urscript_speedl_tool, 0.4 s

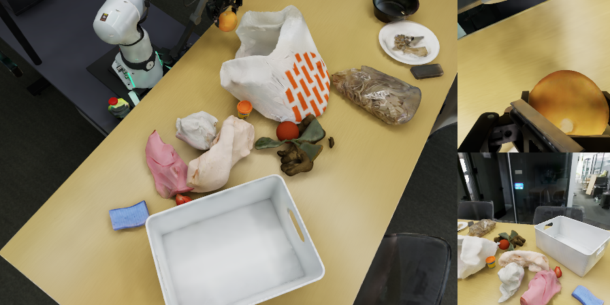R -8 913 1014, 5 100 -5, 81 -1 58, 74. Camera 1012, 0 89 45, 100 0 0

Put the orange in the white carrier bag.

speedl(in_tool([0.001, 0.000, 0.001, 0.00, 0.00, -0.01]), a=5)
rq_move(157)
